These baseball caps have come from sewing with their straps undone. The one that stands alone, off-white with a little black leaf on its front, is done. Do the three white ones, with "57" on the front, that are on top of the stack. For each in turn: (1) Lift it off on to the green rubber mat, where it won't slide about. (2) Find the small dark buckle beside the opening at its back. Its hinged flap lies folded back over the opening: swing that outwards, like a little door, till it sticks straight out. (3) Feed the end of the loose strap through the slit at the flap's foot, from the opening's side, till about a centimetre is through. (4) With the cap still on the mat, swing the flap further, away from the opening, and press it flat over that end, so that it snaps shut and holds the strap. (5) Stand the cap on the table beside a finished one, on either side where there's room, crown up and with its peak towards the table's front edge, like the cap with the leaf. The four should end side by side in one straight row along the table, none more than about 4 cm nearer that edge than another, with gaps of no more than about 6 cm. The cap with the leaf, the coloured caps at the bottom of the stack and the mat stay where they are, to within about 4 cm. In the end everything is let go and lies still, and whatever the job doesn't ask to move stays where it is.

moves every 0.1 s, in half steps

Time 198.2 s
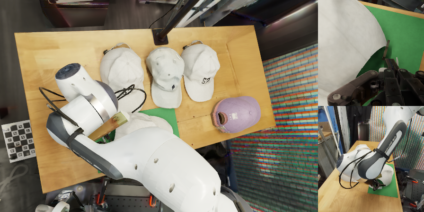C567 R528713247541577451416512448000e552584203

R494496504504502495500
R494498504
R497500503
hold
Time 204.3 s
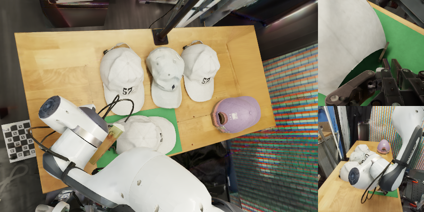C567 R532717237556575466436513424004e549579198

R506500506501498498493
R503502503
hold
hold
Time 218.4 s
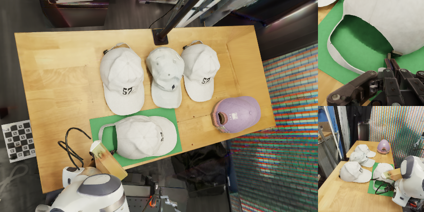C567 R533718231546581537565498424002e544563171

R504500512499504504514
R504500512499504504509
R502500511499504504507
R497500509
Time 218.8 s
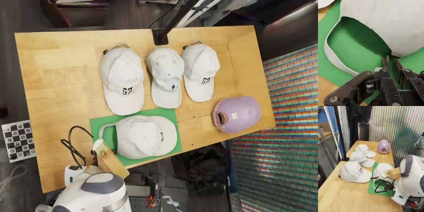C567 R535719232546581536564497423011e545563171

R492498510
R491498507
R494498506
R495500502
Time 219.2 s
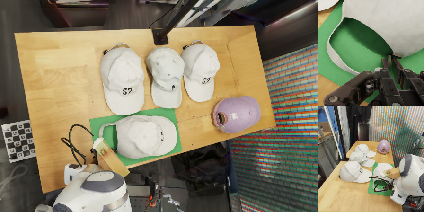C567 R534718233546581536563499423011e545563171

hold
R497502497
R498502495
R496482492
R496460488
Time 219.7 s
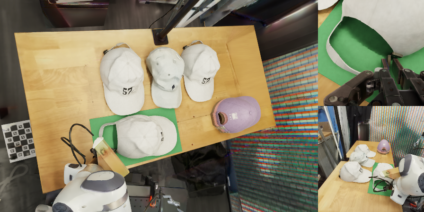C567 R534718233545582535563498422011e545563171

R494454492503510499500
R494452498507522498500
R496462501510534497522
R497474503508542496522
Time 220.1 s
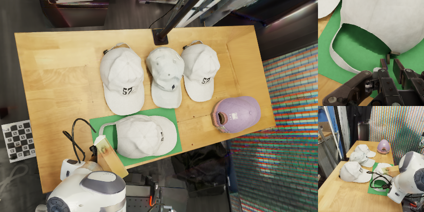C567 R532713233548583529553499415018e544561166

R495484509508548494519
R492490512506552496510
R488500511506556496500
R486506510505558498500
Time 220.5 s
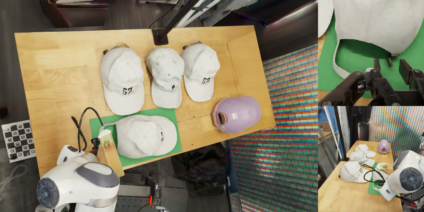C567 R532711235554582518530502405033e543562169

R484508509503558497500
R484510509503558497500
R484508509503558497500
R484508509503560497500
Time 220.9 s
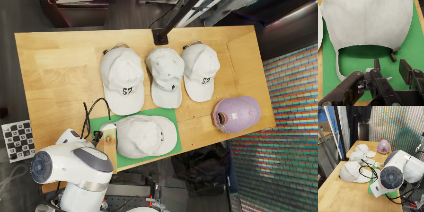C567 R530711237556583504502503400033e544565176

R486506510504560495500
R488506511504560495500
R488506511502560494500
R486506510502560494500
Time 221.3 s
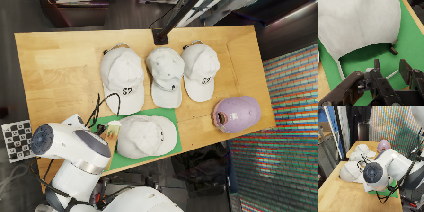C567 R528711239555583491477505403033e545568182

R486506510502560494500
R486506510502558494500
R486504510502558494500
R486502510500560494500
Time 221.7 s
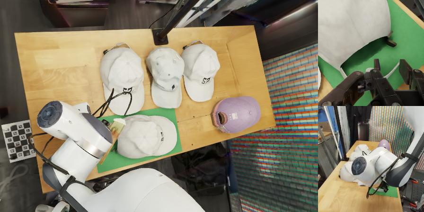C567 R527712241549584477451505413033e546571188

R487502508500560494500
R487502508500560494500
R487502508500558494500
R487500508500558494500
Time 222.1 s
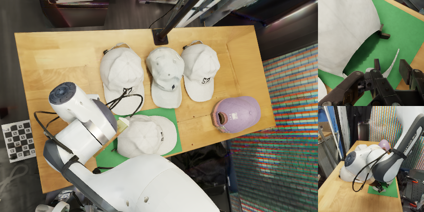C567 R525712244540585466428506431033e548574192

R487500506498560493500
R489498507498560493500
R489500507498560493500
R489500507498560493500
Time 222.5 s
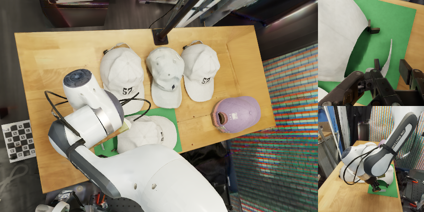C567 R522712246528586458411506454033e549576195

R494500500496544494500
R498498495496526494500
R499498489494514494500
R498498487494508494500
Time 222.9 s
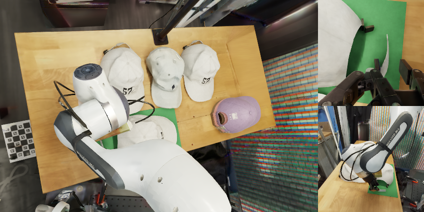C567 R522712248520587454405506469033e550577196

R498498487494506494500
R500498487494506494500
R499498489496504494500
R496498492
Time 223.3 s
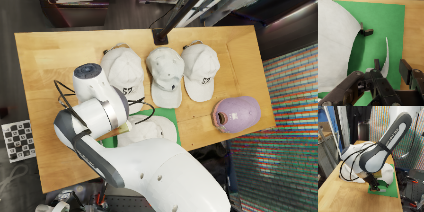C567 R522712247521585452405507471033e550577197

R497498497
hold
hold
hold
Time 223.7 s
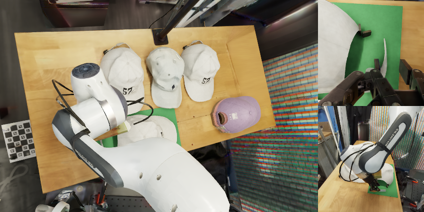C567 R521712246521585451404508471033e550578197

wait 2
R512512485491506497500
R519522469481512493500
R519530470483512494500
R513536481488510498500
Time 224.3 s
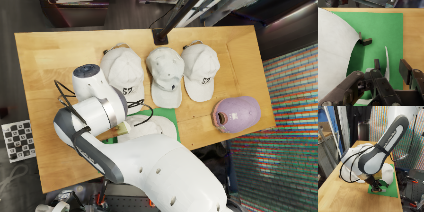C567 R523714242522581445404509474033e551580199

R508536490494506500500
R506534496
R504524499
R503516503
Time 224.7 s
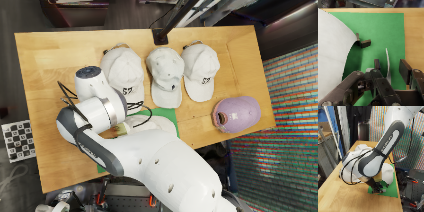C567 R524718241522579442403508475033e551582202

R504510508
R504506508
R504506508504500501467
R504506506504500501467
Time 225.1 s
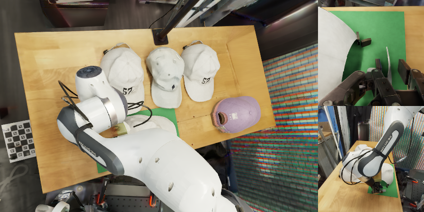C567 R524718241521579443403508476025e551583202

R503504503502500501471
R502504501502500501480
R501502498500498500488
hold
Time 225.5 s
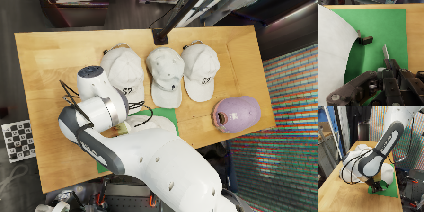C567 R524719242521580443403508477003e551583202

hold
hold
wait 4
R501494498502494501497
R504488499503488499497
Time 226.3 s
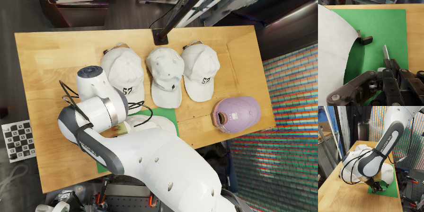C567 R524719242521580443403509476003e551583202

R512490502505472498497
R520490505510458495497
R525490507513450494497
R530490506515448493497
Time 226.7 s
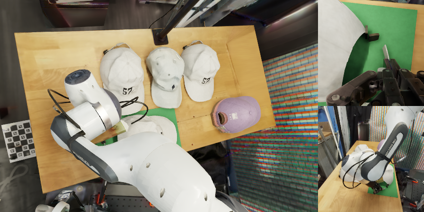C567 R525719243531580449408511462003e549582201

R526490505512460496497
R530492500507474498497
R533492497504486499497
R535492495502494501497
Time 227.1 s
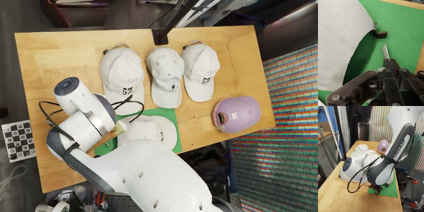C567 R526719243539582458415515449003e547580199

R534492495
R530492493
R525492494
R523492493
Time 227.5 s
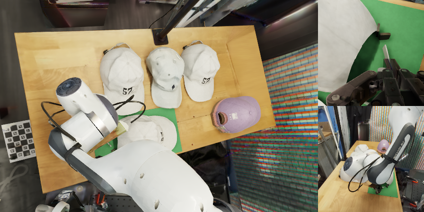C567 R528719243540582458415515449003e547579199

R523492495
R523492495
R518492496
R510492495
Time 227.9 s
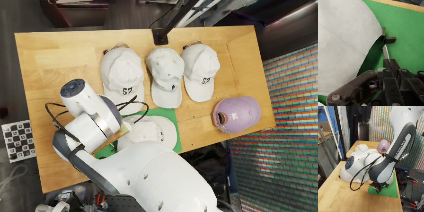C567 R531719243540582458416515448003e548579198

R501494498
R494494500
R492496499
R492500499
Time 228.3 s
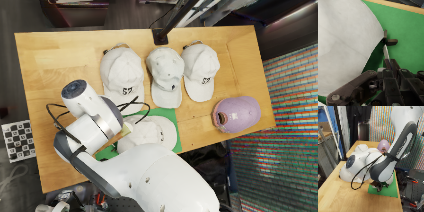C567 R531718243540582459416515448003e548578197

R494502500
hold
hold
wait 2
R499502497494498506497
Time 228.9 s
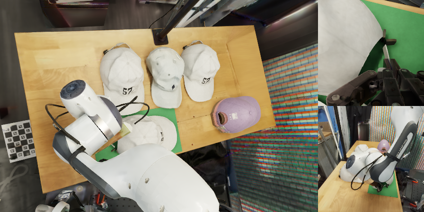C567 R531718243540582459416515447003e548578197

R499504496488496515497
R501504492488496515497
R499504489492500512497
R498504487495502509497
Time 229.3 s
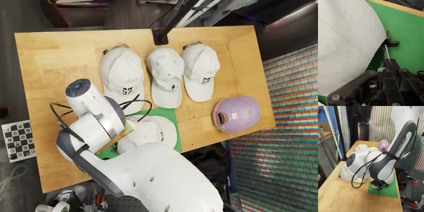C567 R532718242538582458417510445003e549577197

R495504483495502507497
R492502487496502505497
R493502489496502505497
R492500493498502506497
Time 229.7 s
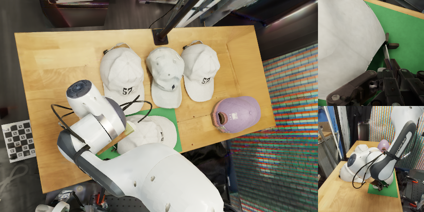C567 R532718241538582457417509444003e550577197

R492500493498504506497
R494500494498504506497
R494498494498504506497
R495498496
R497498497
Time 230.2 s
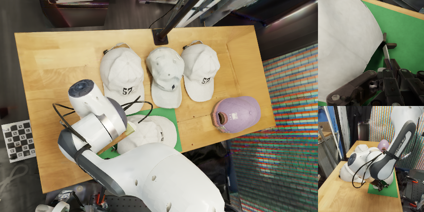C567 R531718241535583456416506445003e550577197

hold
hold
hold
hold
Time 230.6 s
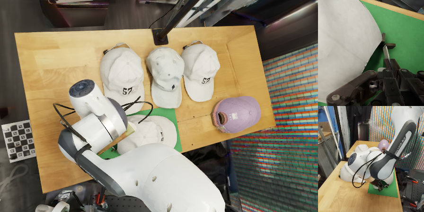C567 R531718240535583456416506446003e550577197

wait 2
R501500498
R503500497
R504500495
R505500493
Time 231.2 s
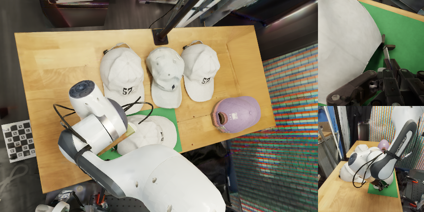C567 R531718240535583456416506446003e550577196

R505498493
R505498491
R502498494
R501498496
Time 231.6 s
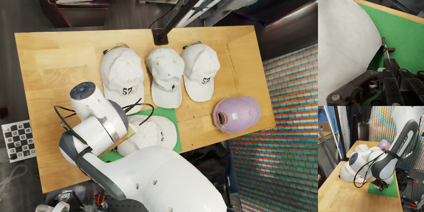C567 R532718239535583456416506446003e550576195

hold
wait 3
R504500501501494496497
R506500502503488492497
R509500503504482489497
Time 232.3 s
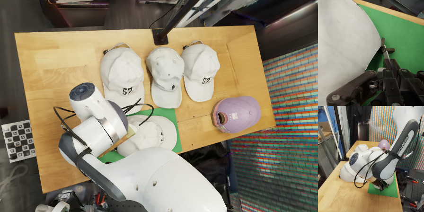C567 R532718239536583456417506444003e550576195

R513500506507478486497
R511500506506482487497
R507498505506488489497
R507498505505494491497
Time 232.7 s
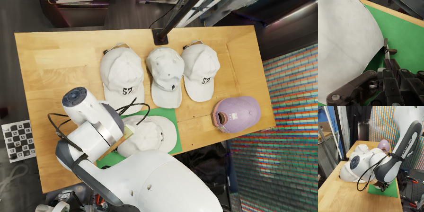C567 R533718238541582460422509439003e549576195

R509498505505496491497
R509500503505496493497
R510500501505496493497
R509500503505496493497
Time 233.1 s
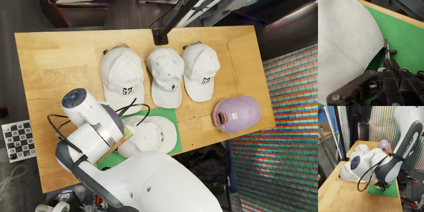C567 R533718237542582460422509438003e549575194

R509500505505496493497
R508500507505498493497
R507500509505498493497
R507500509505498493497
